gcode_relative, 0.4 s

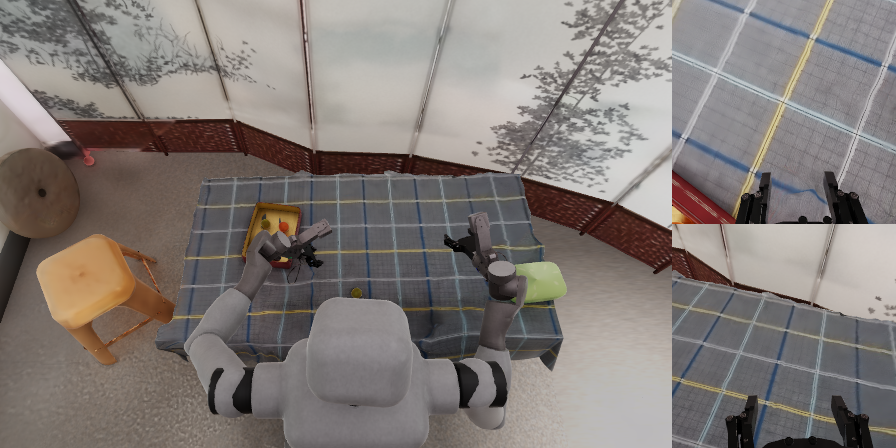R 471 -354 259, 80 17 -57, 23 -97 4, 70. L 487 95 87, 22 -46 -86, -90 -43 -1, 49. Camera -103 32 1397, 48 -1 -88, -2 -100 -1

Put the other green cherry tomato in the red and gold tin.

T2 G91 G1 X-33.4 Y-39.5 Z0.5 A0.0 B0.0 C-16.4 S54.2
